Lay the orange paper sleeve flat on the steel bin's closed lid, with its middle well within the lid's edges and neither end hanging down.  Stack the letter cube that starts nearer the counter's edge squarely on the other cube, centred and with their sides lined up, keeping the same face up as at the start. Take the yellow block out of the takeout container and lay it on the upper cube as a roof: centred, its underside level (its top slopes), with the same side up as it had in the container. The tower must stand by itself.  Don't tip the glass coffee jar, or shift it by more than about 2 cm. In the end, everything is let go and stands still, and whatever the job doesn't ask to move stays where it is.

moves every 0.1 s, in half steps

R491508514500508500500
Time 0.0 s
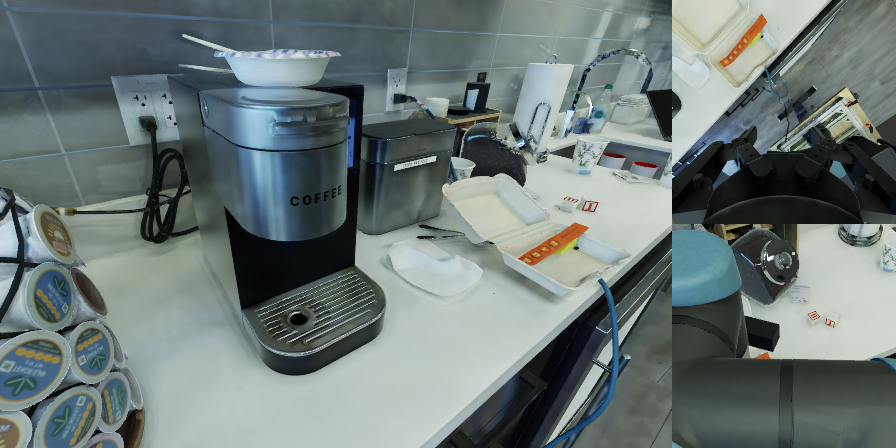C529 R636519329501600495599498485085

R482516529502516500500
R461536564504534501488
R443554593504550501488
R423574624507566503478
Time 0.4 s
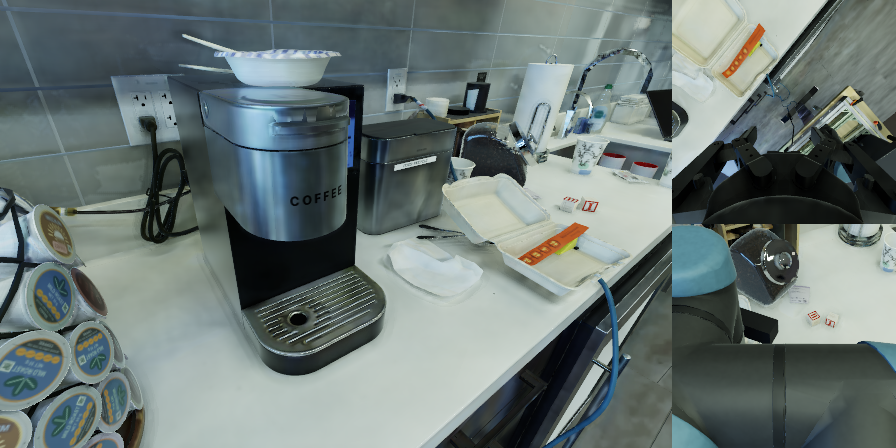C529 R633522335500600496596499474081

R409590645507578503478
R400600659507586505476
R395604666507590505481
R395612666509596504476
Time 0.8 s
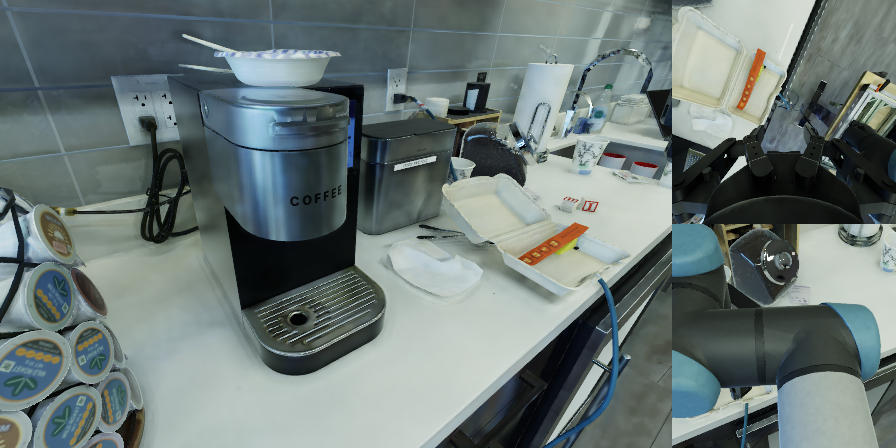C529 R622533354498600500582501443060

R397618664509598504480
R406626648507580503484
R413632634505560503487
R430626608502538502494
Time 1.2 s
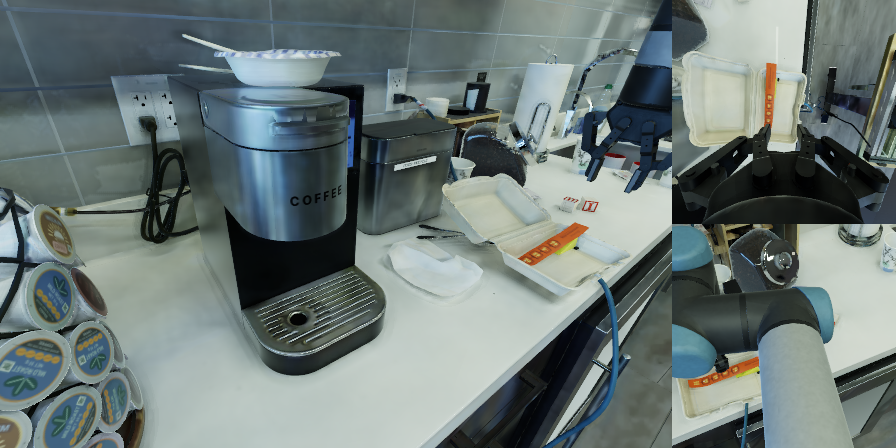C529 R610547372498600504558505418042

R443620586502520502500
R460600560500510500500
R473580543
R483554524
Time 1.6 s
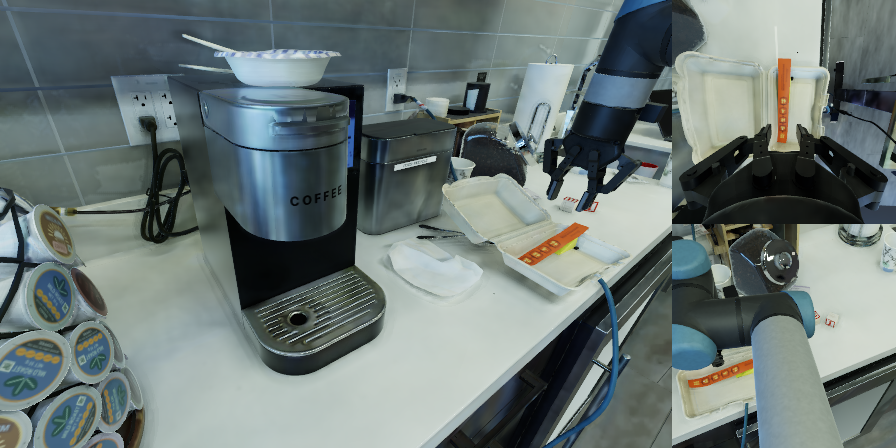C529 R605559381497600505552506415041

R490536512
R495522505
R498514502
R500510500
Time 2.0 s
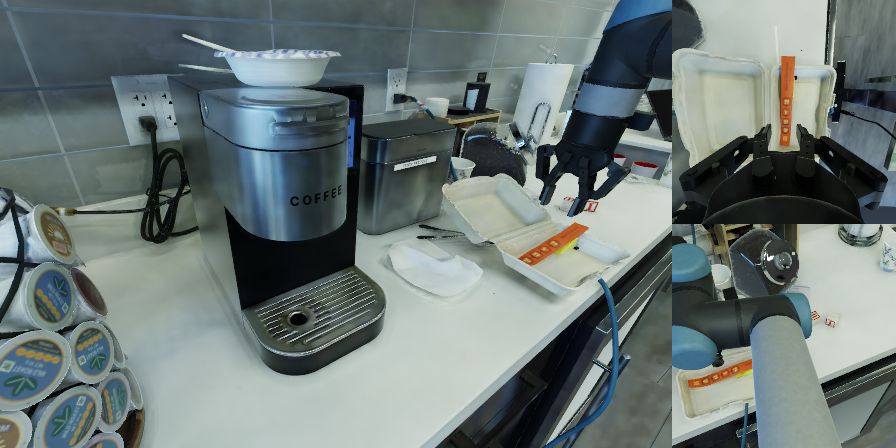C529 R604561383497600505552506415041

R500508498
R500506498
R502504498
R502504498
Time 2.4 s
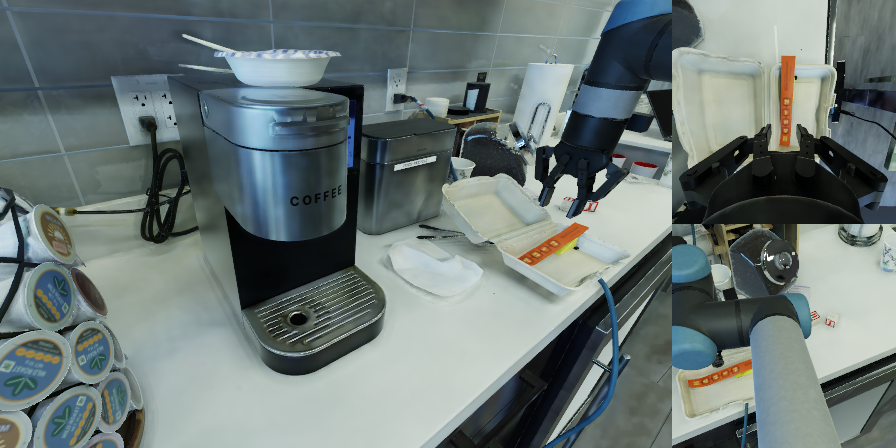C529 R604562383498600505552505415041

hold
hold
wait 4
R505514505500502500500
R512532508500504500500
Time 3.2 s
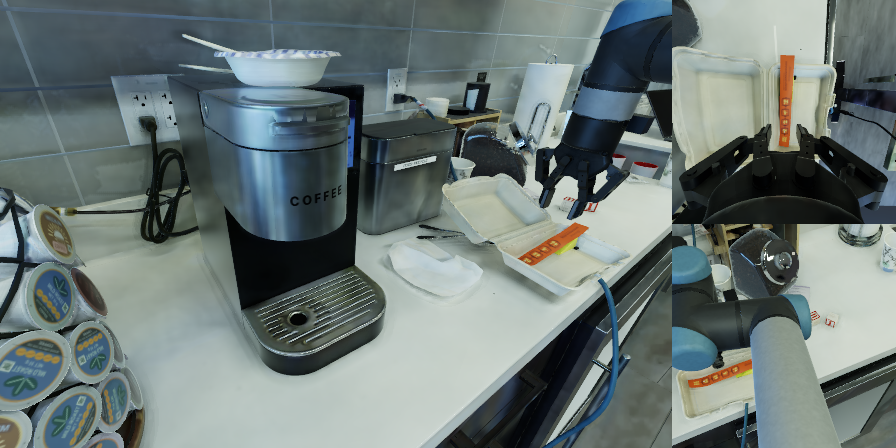C529 R604563382498600504552505415041

R519554510498506498500
R523572513498508498500
R521578512498506498500
R519576510
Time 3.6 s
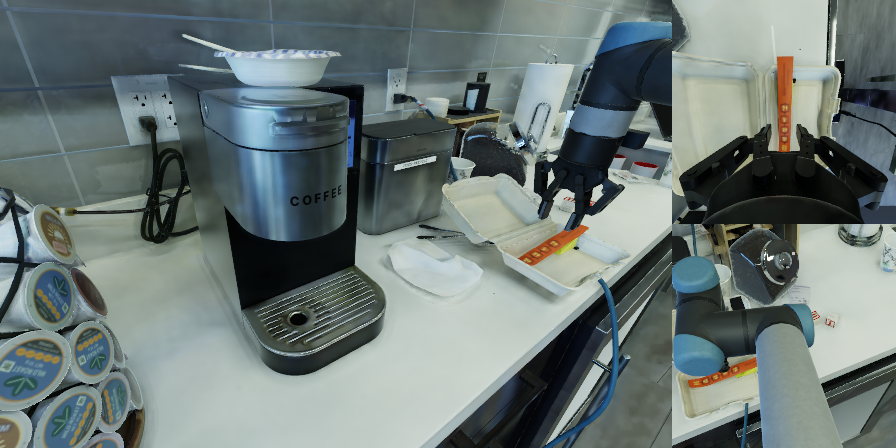C529 R606570384498600504550504413041

R511574506
R507570505
R504564501
R504558499
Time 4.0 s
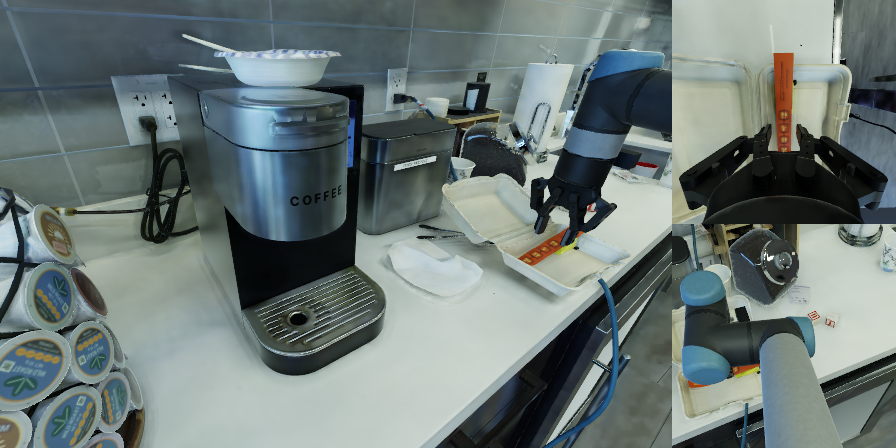C529 R607579384498600503549504413041

R503548497
R505540495
R503528497
R503518497
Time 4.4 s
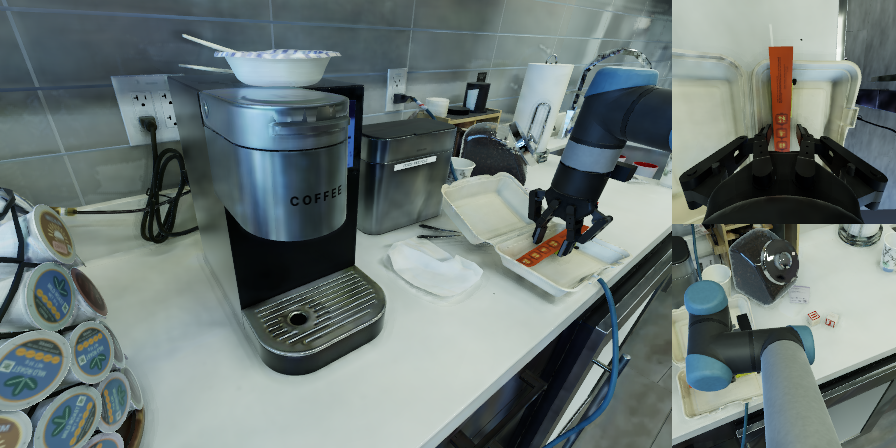C529 R608583384498600503549504413041

R502512500
R502506500
R500504500500500500460
R500502500500500500460
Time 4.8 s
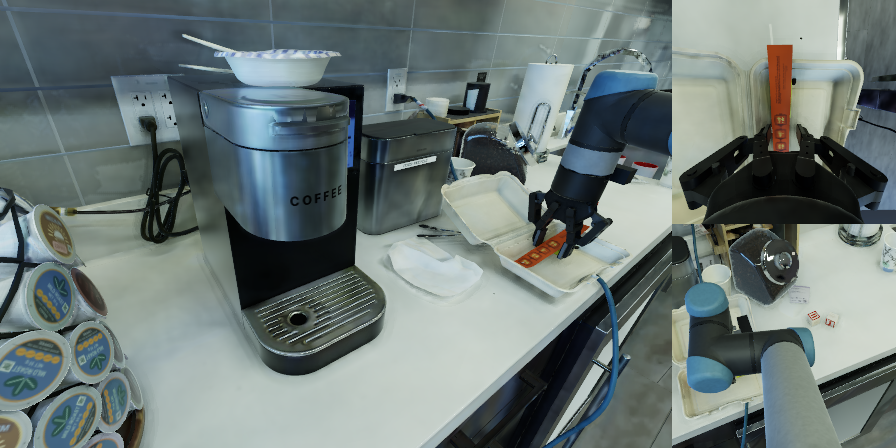C529 R608584383498600503549504413041

R500502500500500500460
hold
R500500500500500500469
R500500500500500500474
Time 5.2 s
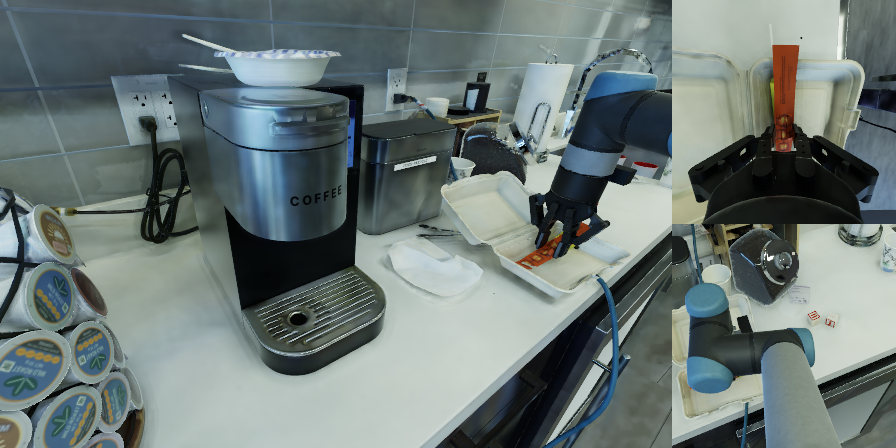C529 R608585383498600503549504413026

R500500500500500500474
R500500500500500500474
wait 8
R502480500
R502462498
R500428498
R498396498
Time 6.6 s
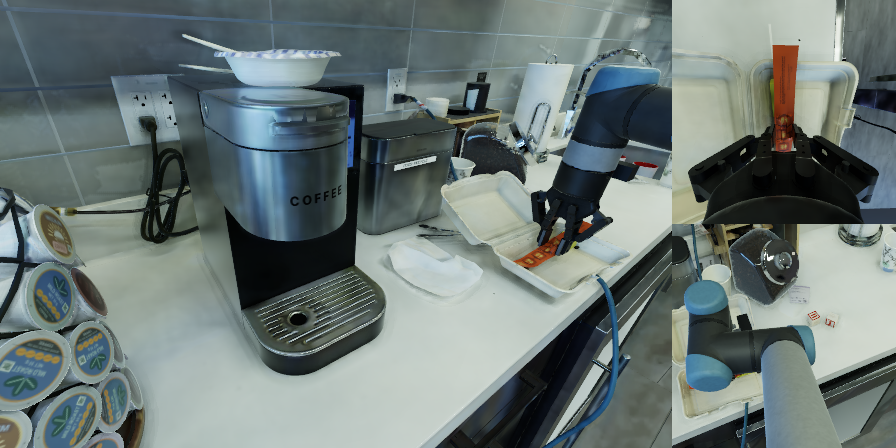C529 R608582383499600503549503413026

R483368506
R470346513
R433340531512500508490
R403340550523498513490
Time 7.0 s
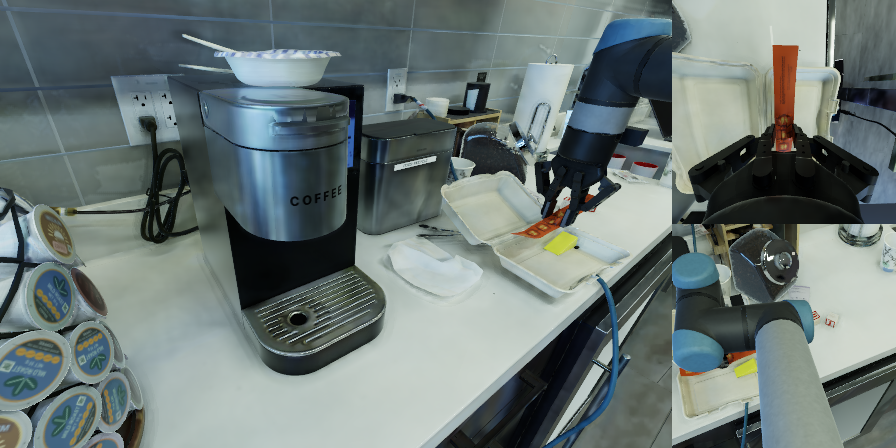C529 R605566385498600504549504413026

R371348567533498517490
R350356580538498522490
R337362587540496524490
R330368591540496524490
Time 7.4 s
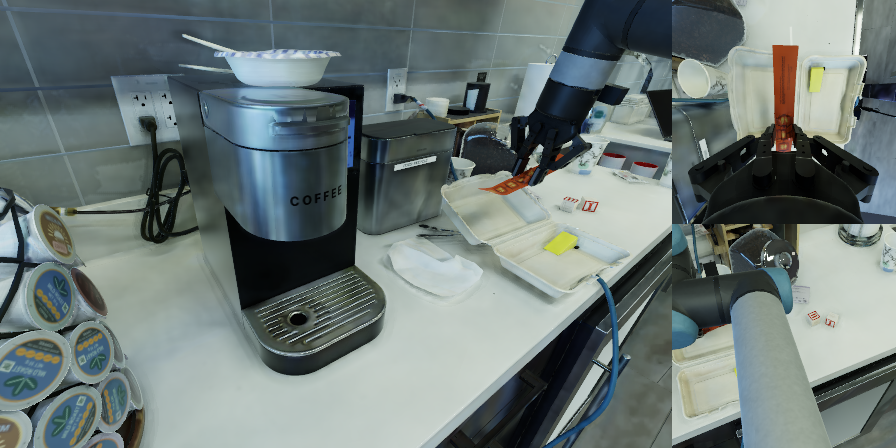C529 R588549394490598518549520415026

R326372596540496524490
R323376598541496526490
R326392610536496523490
R326406622531498520490
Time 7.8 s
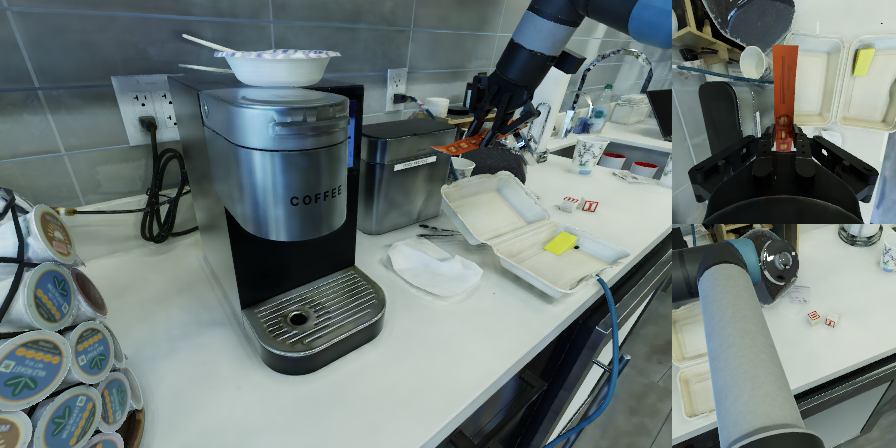C529 R568535406481592533548538421026

R340432629521498514490
R354454635514498509490
R378474623509500504490
R398486613
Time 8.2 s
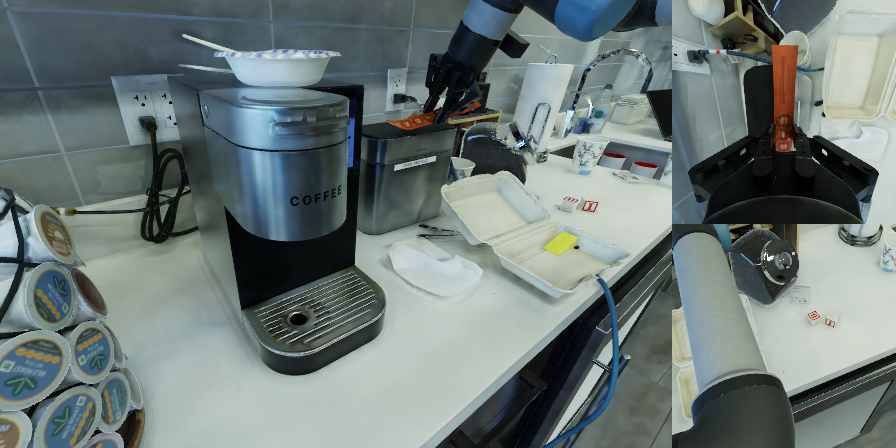C529 R550529422476589540546546424026

R423494587
R443498566
R462498541
R477498524
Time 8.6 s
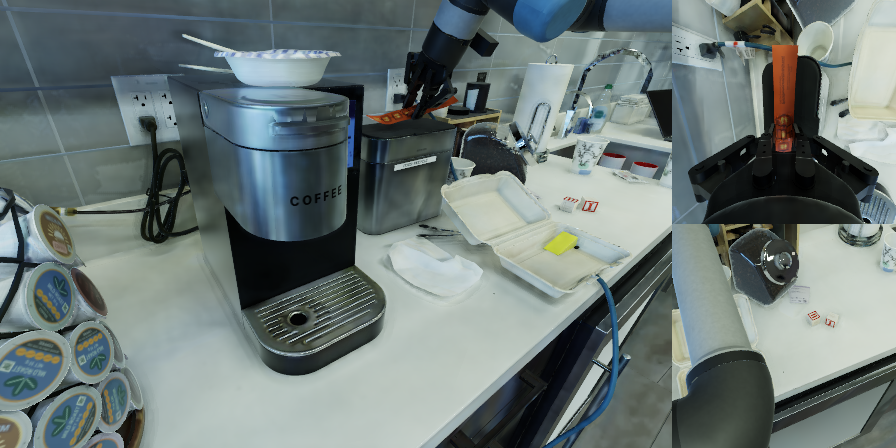C529 R543529431477588540546547424026

R486498511
R491498504
R494498501
R496498499
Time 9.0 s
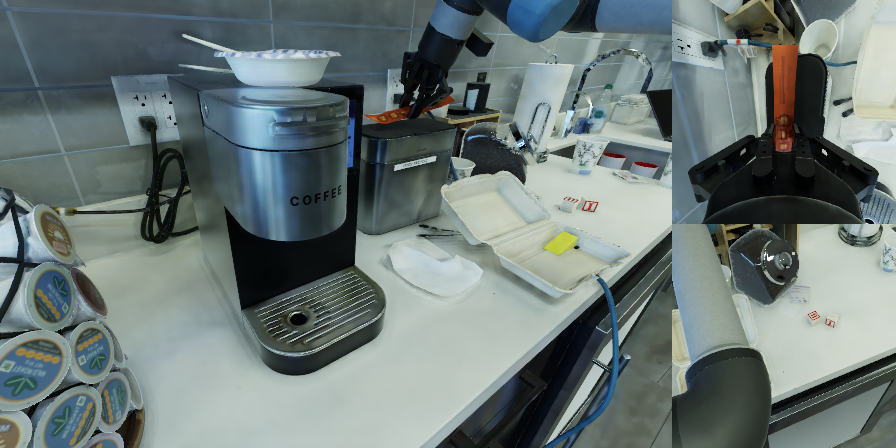C529 R542528432476588540546547424026

hold
hold
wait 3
R500504502493500497490
R499510504486500493490
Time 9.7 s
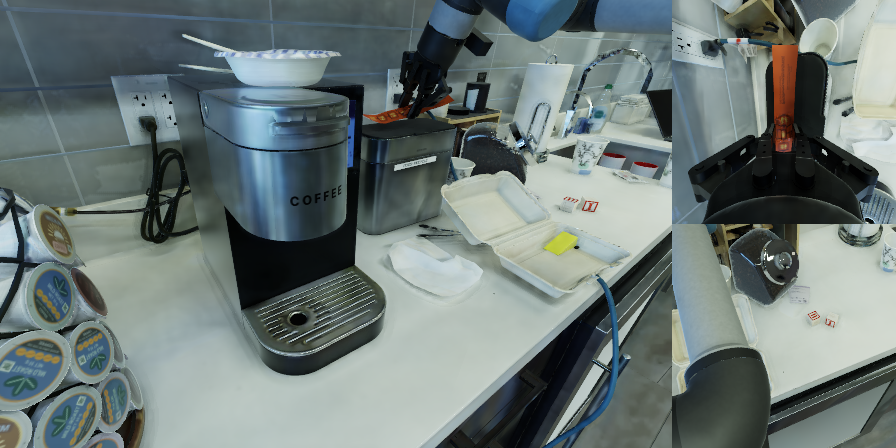C529 R541528432477589540546546424026

R497516505479500488490
R497522507472500486490
R497522507474500485490
R497522505479500488490
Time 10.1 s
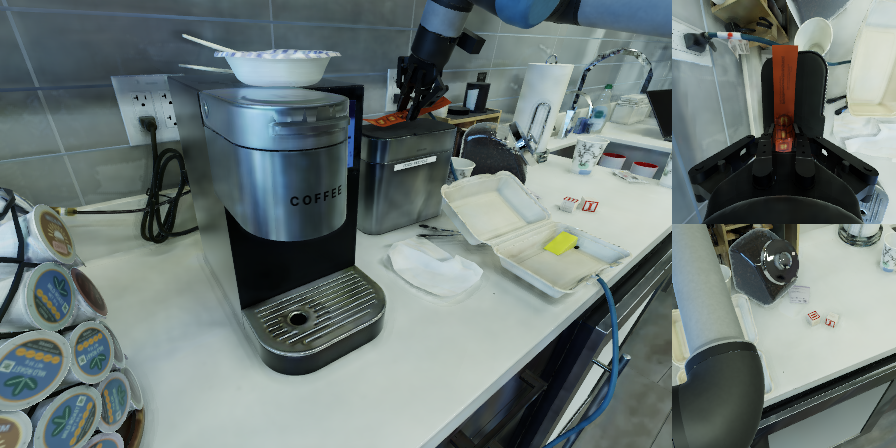C529 R541531433482593531548536420026

R499522504486500493490
R501524504491500496490
R500518502
R500514502
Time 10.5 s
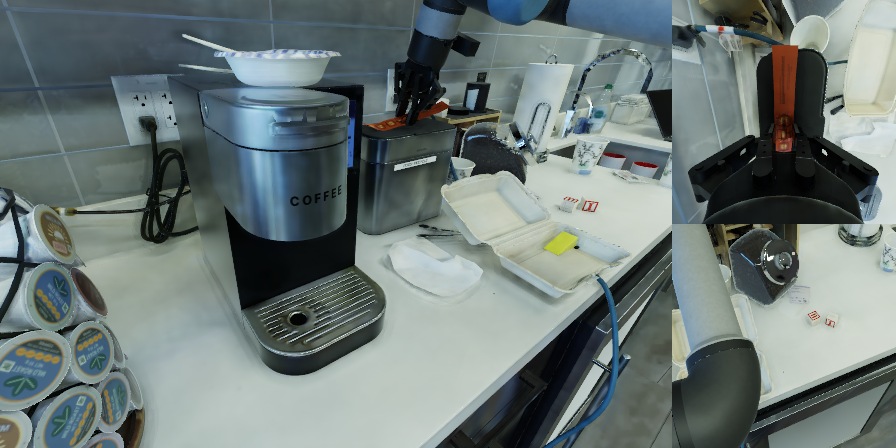C529 R541533433484595527549531419026

R500508502
R500506502
R500504502500500500521
R500504502500500500521
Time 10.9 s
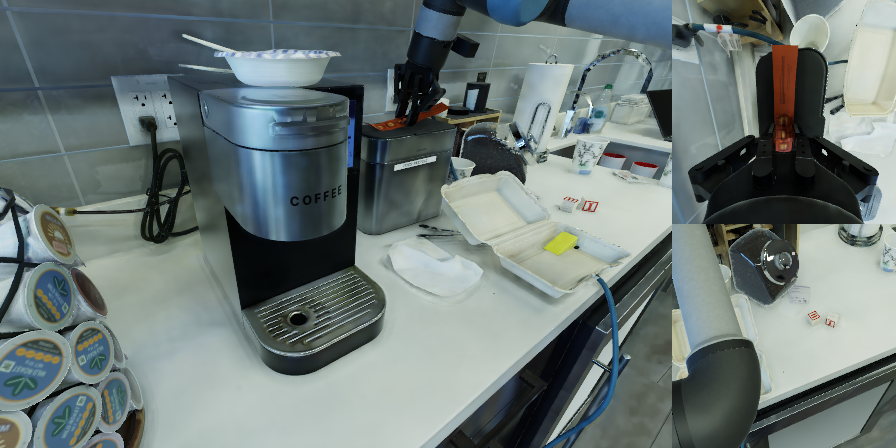C529 R541533433484595526549531419026

R500504502500500500521
R500504502500500500521
R500504502500500500520
R500502502500500500505
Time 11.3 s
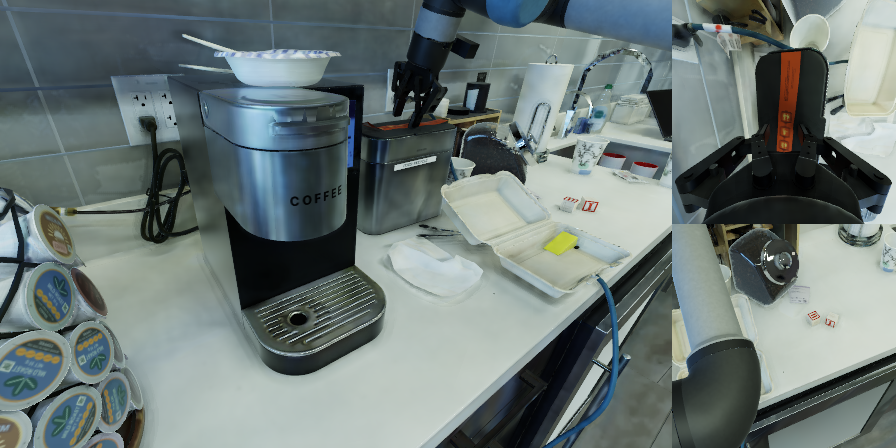C529 R541534433484595526549531419047

hold
hold
hold
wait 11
R504484491507500505500
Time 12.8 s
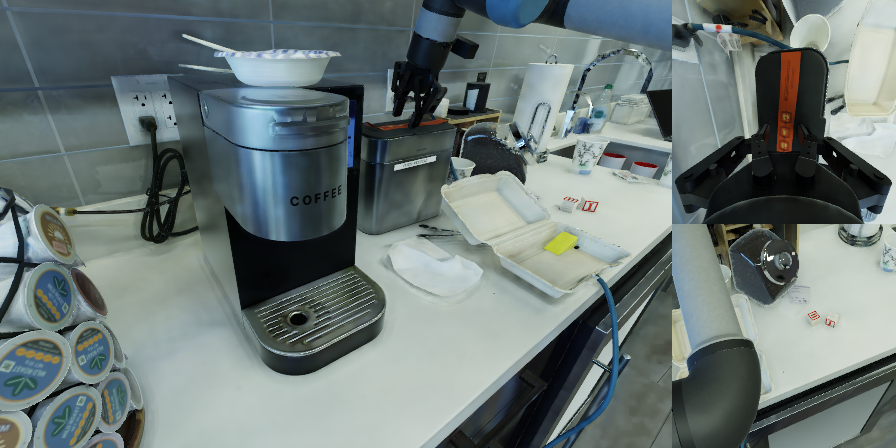C529 R541534433484595526549531419047

R511470483516500509500
R524458470523500513500
R538446457528500514500
R571450431519500510500
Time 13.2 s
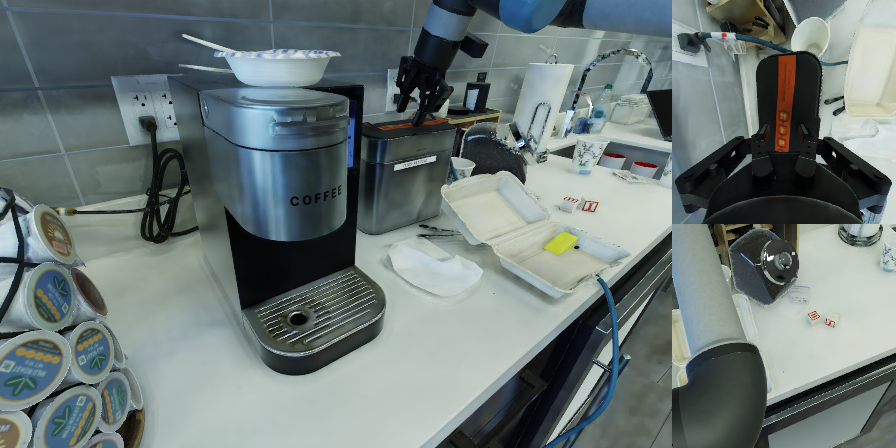C529 R543531431480592533548539421047

R599458409510500506500
R630470385500500500500
R650478371495500497500
R670492370491500496500
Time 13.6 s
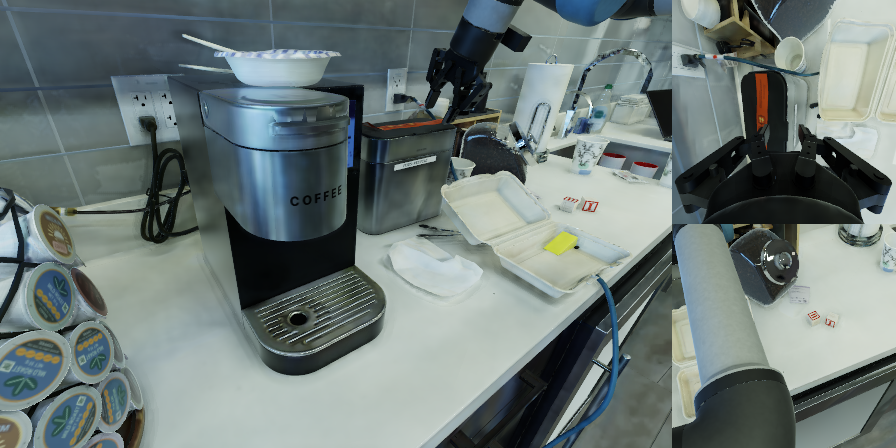C529 R557528419480592534547540422047

R684500376490498494500
R696516395486492491500
R704528412483486487500
R707542438480482484500
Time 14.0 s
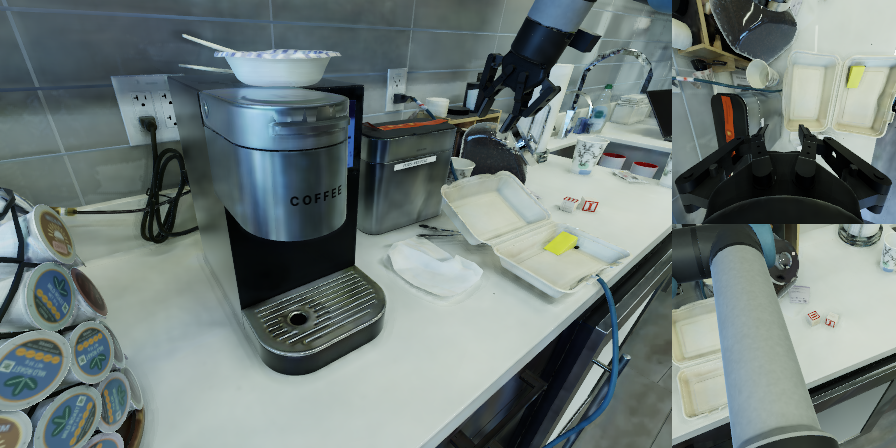C529 R580530407483594528551533421047

R711552455478478482500
R711560472476478483500
R712564484476476483500
R712568496476476483500
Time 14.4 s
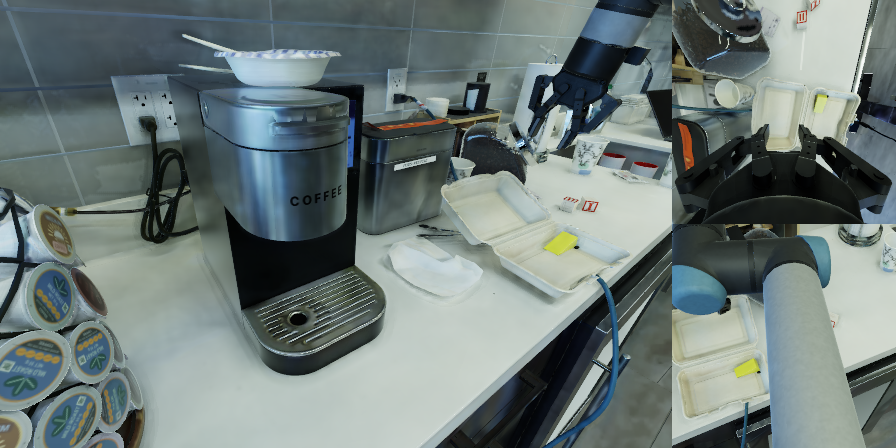C529 R606538404488598517560521423047

R710568507476476483500
R710570521478476484500
R706570534482476483500
R702572552485476487500
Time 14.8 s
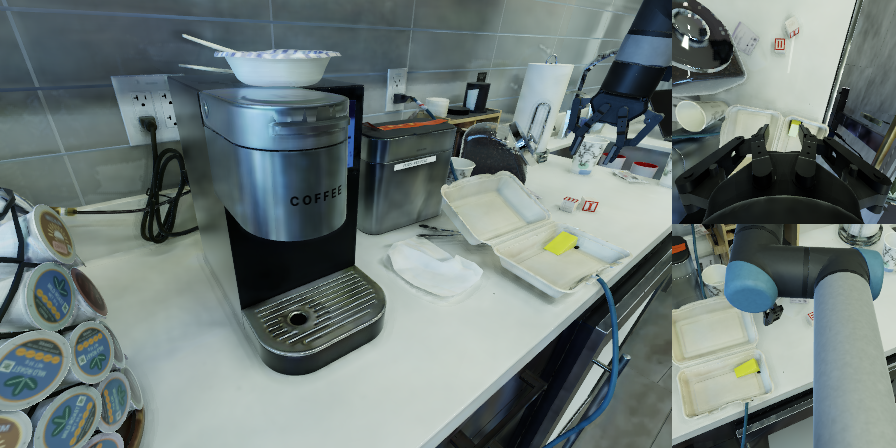C529 R631546406494600508569510428047

R699574567490476490500
R692574583492476492500
R687572594492476493500
R673566597494478493500
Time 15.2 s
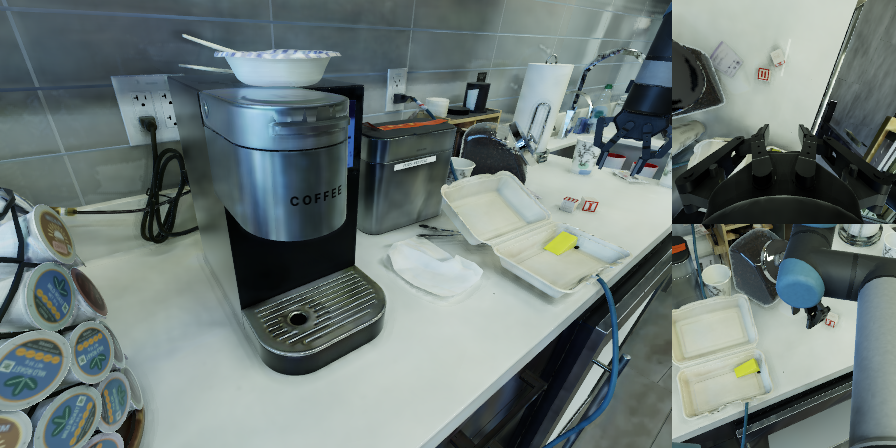C529 R654556415497600502576504435047

R661562598496480493500
R638552586497482495500
R617544575499484496500
R588532556499488496500
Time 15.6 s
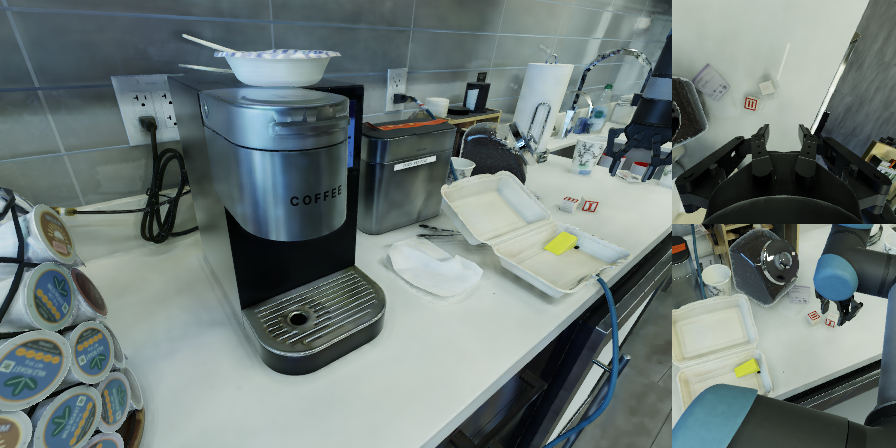C529 R671563426499600500581501441047

R565522543500492498500
R541512528
R524504517
R512500510
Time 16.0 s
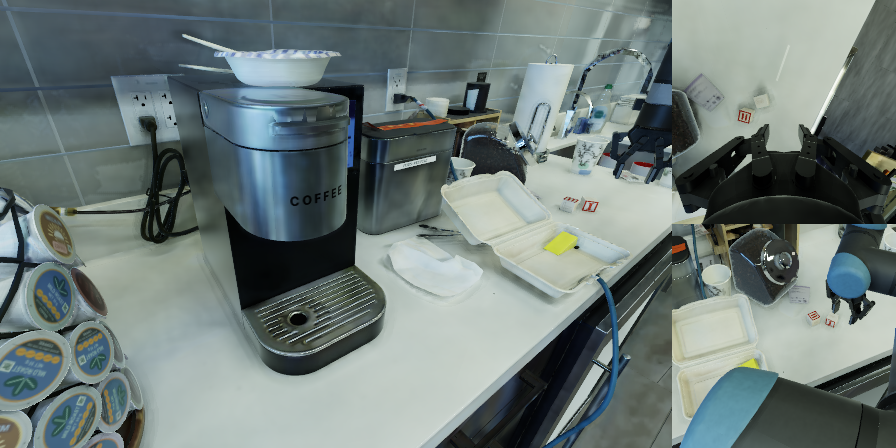C529 R677565430500600500582500443047

R505498505
R500496502
hold
hold
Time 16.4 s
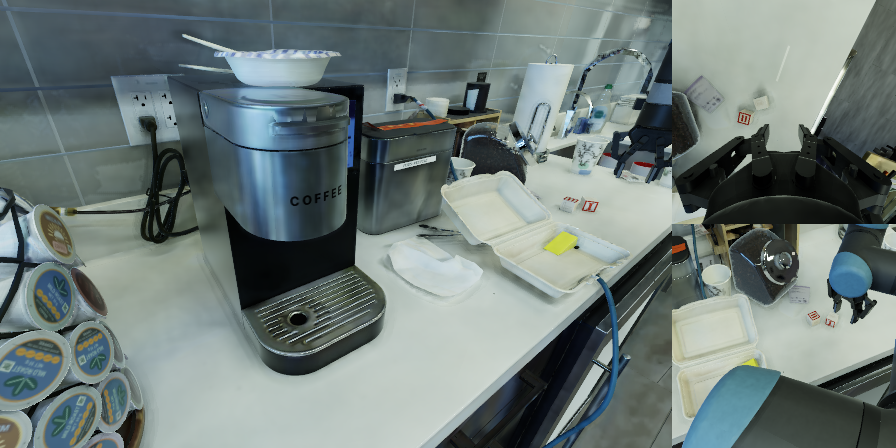C529 R678565430500600500582500443047

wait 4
R491510514500492500500
R486522528500484500500
R473544555500470500495
R464564580500460500495
R463574582500458500494
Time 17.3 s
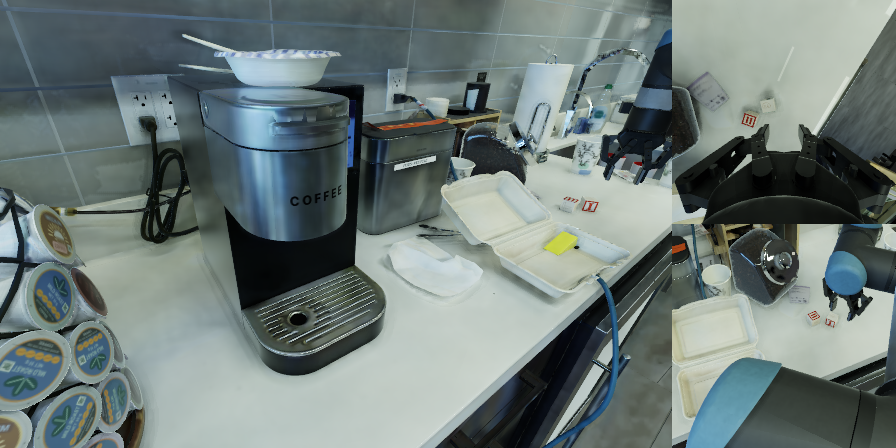C529 R675569436500600500588500452045

R464580580500460500490
R474580559500470500500
R482580541500480500500
R489578525500490500500
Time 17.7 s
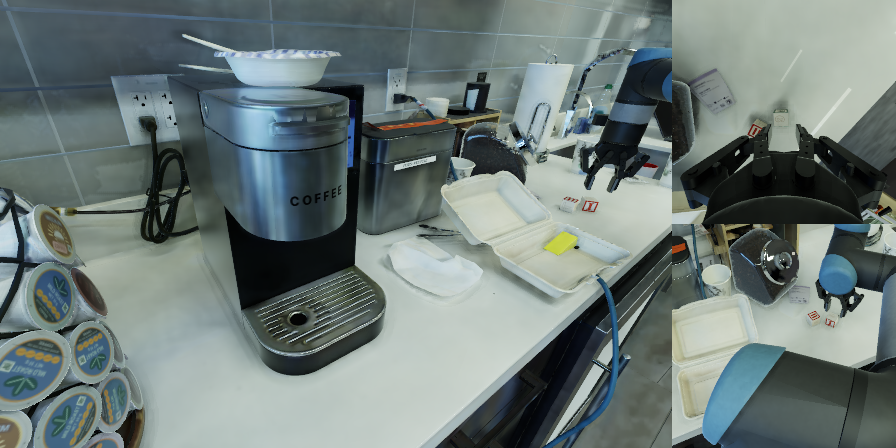C529 R671578443500600500593500464038

R495576515
R498570509
R499564504
R500548502
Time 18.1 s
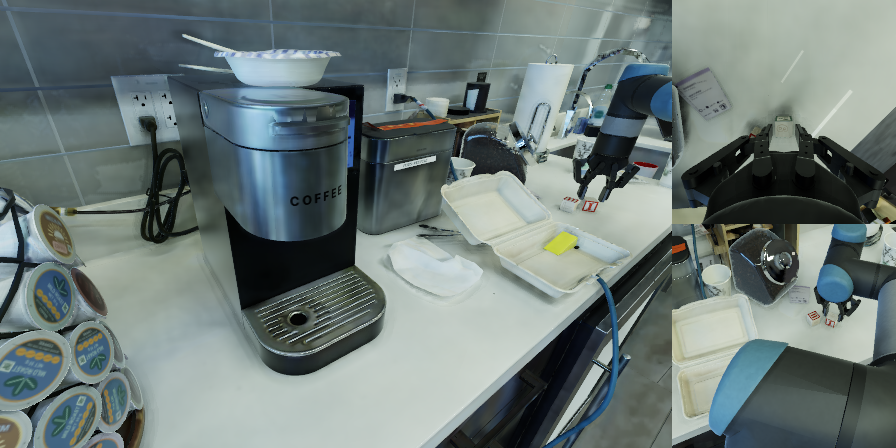C529 R671585445500600501594500465037

R500536500
R500524498
R502518498
R502514498500498500463
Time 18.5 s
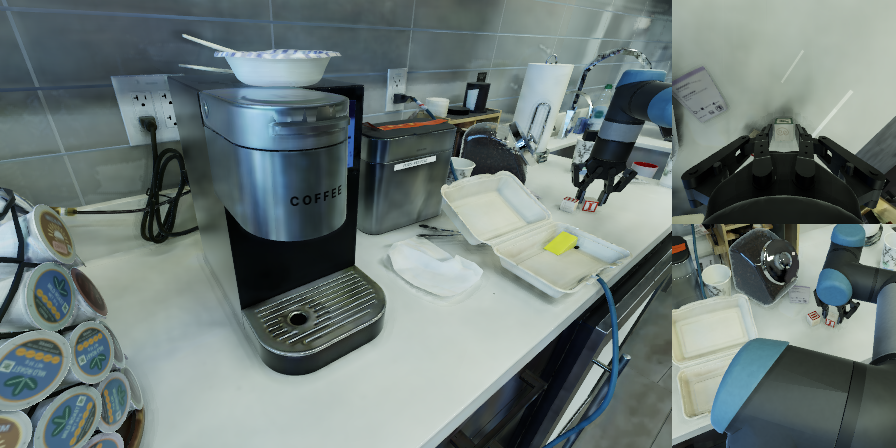C529 R671587445500600501594500465037

R502512498500498500463
R502510498500500500463
R500508500
R500504500498500500472
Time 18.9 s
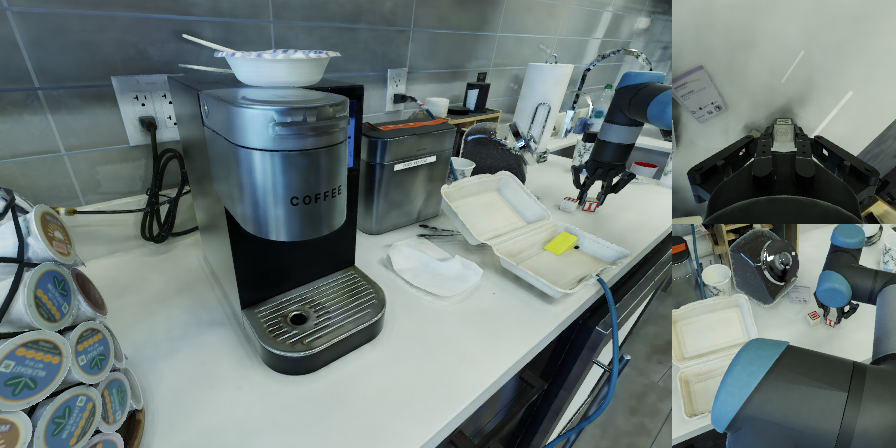C529 R671588445500600501594500466028

R500502498498500500472
R502502498498500500472
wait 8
R500484498
R498466498
R491440498
R485416499
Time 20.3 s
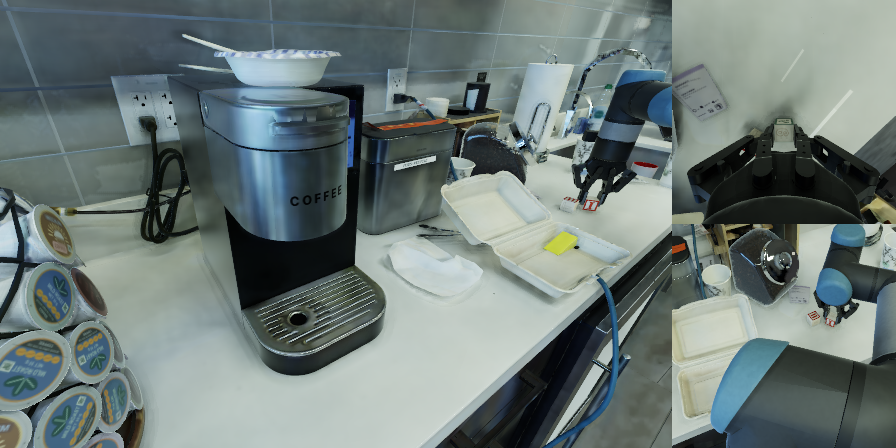C529 R670586444500600500594500466028

R479416498500512500490
R473426498502522500490
R462444496502542500490
R452460496502560500490
